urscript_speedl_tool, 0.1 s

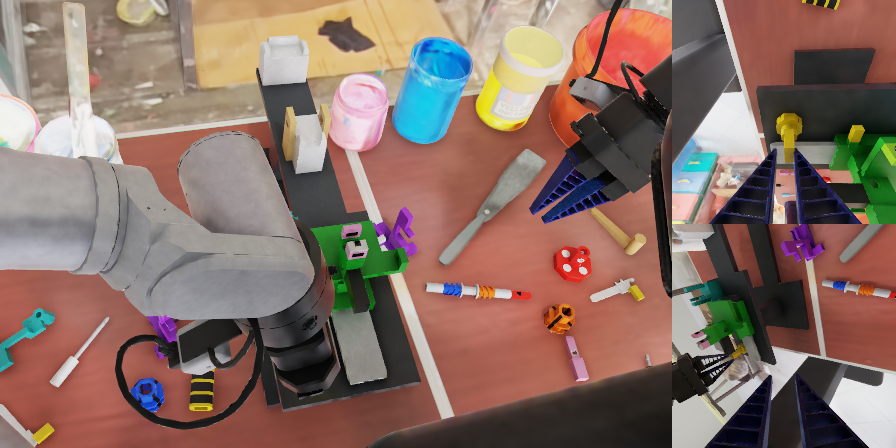R 320 596 425, -59 77 -23, 79 61 0, 25. L 72 661 259, 25 97 4, -23 2 97, 19. Camera 856, 11 83 54, 99 -14 0

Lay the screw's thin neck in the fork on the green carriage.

speedl(in_tool([0.019, 0.136, 0.113, -0.61, 0.07, -1.25]), a=5) # right
rq_move(193) # right
speedl(in_tool([0.047, 0.012, -0.187, 0.07, -0.43, -0.43]), a=5) # left
rq_move(210) # left
